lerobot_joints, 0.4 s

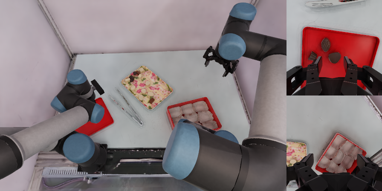R joints -205 -116 117 -89 -90 19, 326 -311 312, -3 1 -100, -69 -72 1, 85. L joints -207 -112 153 -130 -90 25, 271 320 74, -1 1 -100, -79 -61 0, 43. Camera -189 2 960, 51 3 -86, -1 -100 -4
{"right_j1.pos": -205.1, "right_j2.pos": -116.1, "right_j3.pos": 116.8, "right_j4.pos": -88.8, "right_j5.pos": -90.1, "right_j6.pos": 18.7, "right_grip.pos": 100, "left_j1.pos": -207.0, "left_j2.pos": -112.2, "left_j3.pos": 152.7, "left_j4.pos": -130.2, "left_j5.pos": -90.0, "left_j6.pos": 25.5, "left_grip.pos": 51}

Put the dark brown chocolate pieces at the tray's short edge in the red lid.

{"right_j1.pos": -205.1, "right_j2.pos": -116.1, "right_j3.pos": 116.8, "right_j4.pos": -88.8, "right_j5.pos": -90.1, "right_j6.pos": 18.7, "right_grip.pos": 100, "left_j1.pos": -211.6, "left_j2.pos": -92.9, "left_j3.pos": 137.2, "left_j4.pos": -134.1, "left_j5.pos": -90.0, "left_j6.pos": 22.2, "left_grip.pos": 43}
